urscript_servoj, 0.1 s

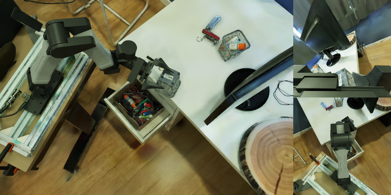R joints 42 126 47 70 45 38, 430 251 123, 99 -6 -11, -11 -84 -53, 74. Camera 508 -100 1031, -12 26 -96, 90 43 0
servoj([0.7324, 2.1980, 0.8277, 1.2193, 0.7879, 0.6716])
rq_move(0)

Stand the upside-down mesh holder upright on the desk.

servoj([0.7327, 2.2033, 0.8578, 1.1805, 0.7781, 0.6667])
